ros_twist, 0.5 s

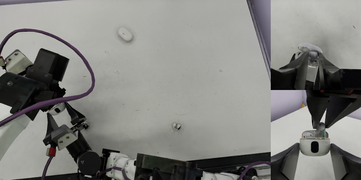R 277 209 131, 86 47 21, 46 -88 8, 54. L 317 220 165, 39 39 -84, 68 -74 -3, 18. Camera 135 -11 771, 27 -3 -96, -11 -99 0

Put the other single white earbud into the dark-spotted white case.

right_twist: {linear: {x: 0.000, y: 0.000, z: 0.000}, angular: {x: 0.00, y: 0.00, z: 0.00}}
right_gripper: {position: 0.012}
left_twist: {linear: {x: 0.000, y: 0.000, z: 0.000}, angular: {x: 0.00, y: 0.00, z: 0.00}}
left_gripper: {position: 0.013}
